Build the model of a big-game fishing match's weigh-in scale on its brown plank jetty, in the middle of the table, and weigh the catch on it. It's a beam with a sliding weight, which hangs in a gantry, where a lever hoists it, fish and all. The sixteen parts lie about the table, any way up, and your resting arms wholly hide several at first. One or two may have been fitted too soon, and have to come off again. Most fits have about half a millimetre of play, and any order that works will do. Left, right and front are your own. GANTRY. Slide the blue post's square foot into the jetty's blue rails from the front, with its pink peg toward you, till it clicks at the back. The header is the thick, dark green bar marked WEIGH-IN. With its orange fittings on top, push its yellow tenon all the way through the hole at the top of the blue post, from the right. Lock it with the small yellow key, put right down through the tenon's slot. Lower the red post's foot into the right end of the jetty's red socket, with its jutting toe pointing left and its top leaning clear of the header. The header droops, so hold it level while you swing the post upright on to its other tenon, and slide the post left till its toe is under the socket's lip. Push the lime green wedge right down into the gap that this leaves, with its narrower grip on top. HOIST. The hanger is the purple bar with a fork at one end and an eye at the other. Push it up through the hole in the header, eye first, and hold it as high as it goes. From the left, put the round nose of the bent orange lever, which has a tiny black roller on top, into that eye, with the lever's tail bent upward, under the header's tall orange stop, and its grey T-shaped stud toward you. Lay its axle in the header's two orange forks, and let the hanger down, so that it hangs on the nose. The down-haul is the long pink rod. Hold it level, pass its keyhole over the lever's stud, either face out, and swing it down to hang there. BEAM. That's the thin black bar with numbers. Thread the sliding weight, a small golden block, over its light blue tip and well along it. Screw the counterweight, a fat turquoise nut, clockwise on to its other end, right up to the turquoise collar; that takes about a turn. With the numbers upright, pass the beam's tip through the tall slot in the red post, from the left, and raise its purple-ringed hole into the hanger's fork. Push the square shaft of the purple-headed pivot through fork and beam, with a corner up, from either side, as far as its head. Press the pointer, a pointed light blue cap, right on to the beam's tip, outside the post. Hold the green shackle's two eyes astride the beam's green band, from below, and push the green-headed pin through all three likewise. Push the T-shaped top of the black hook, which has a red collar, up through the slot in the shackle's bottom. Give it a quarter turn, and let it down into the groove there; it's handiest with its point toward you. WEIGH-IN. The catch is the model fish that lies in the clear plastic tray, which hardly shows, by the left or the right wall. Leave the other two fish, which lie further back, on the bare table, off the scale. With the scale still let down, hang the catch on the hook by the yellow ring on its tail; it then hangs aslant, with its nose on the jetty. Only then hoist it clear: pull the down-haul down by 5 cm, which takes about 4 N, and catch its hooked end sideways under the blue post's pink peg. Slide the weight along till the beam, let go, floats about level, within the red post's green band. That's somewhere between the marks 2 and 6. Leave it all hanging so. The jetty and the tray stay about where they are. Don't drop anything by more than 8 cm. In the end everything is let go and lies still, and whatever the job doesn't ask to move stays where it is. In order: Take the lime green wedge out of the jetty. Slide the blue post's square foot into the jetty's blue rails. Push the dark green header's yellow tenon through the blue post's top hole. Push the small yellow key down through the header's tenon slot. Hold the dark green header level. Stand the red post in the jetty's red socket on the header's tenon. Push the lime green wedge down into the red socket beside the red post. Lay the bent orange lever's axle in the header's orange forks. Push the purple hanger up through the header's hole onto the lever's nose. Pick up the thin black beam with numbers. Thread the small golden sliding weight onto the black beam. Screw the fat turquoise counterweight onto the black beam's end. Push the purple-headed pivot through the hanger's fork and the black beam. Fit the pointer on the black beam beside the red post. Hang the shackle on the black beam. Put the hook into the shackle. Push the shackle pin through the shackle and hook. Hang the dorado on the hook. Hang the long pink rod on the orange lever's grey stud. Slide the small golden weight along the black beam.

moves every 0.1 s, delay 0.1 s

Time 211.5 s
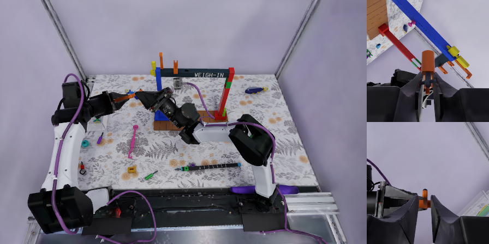C555 R463643384428457554518564575018 L449649382541554574472430566012

R528517486496501497528
R532516489493501495528
R538521490490502492519
R541523493486502490500
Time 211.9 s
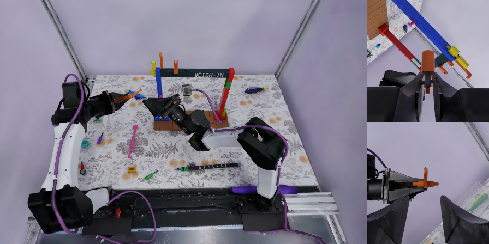C555 R473645378427461556521565573046 L449649382541554574472430566012

R539531496483502488500
R533539498481501486500
R532545498479501484500
R532549497478501483500
